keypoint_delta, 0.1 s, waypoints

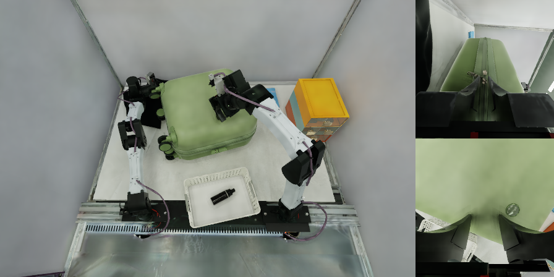R 44 700 523, -42 77 48, 75 -1 66, 57. L -231 836 790, 93 1 38, -1 -100 6, 15. Camera 956, -3 87 49, 100 3 0

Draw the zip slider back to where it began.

R519458482494503489510505503 L500500500500485501500515499
